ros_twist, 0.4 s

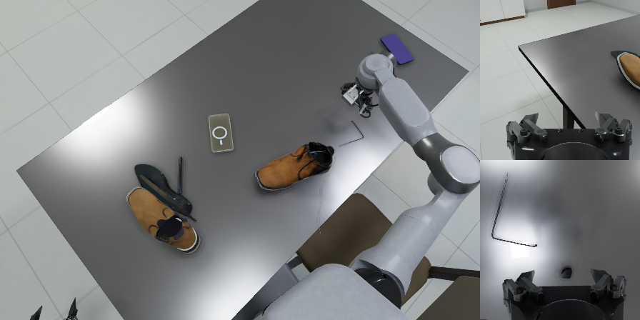R 472 -698 60, 14 -25 -96, 98 15 11, 88. L 416 455 132, 75 -30 -59, -36 -93 0, 88. Camera 146 36 1104, 33 -22 -92, -56 -83 0

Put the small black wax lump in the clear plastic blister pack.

right_twist: {linear: {x: 0.030, y: -0.038, z: 0.024}, angular: {x: -0.28, y: 0.16, z: 0.23}}
right_gripper: {position: 0.088}
left_twist: {linear: {x: 0.000, y: 0.000, z: 0.000}, angular: {x: 0.00, y: 0.00, z: 0.00}}
left_gripper: {position: 0.088}
